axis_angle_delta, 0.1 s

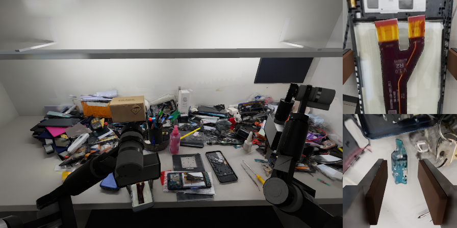R 649 -419 51, 0 0 -100, -96 29 0, 24. L 514 111 16, 17 4 -98, 27 -96 1, 73. Base. Camera 127 1 557, 86 -1 -50, -1 -100 0

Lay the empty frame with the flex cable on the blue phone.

right position: 0.0 0.0 0.0; rotation: 0.62 -0.38 -0.69 0.2; gripper: 2.4
left position: 0.0 0.0 0.5; rotation: 0.66 0.67 -0.34 0.2; gripper: 3.3
base: 0.0 0.0 0.0
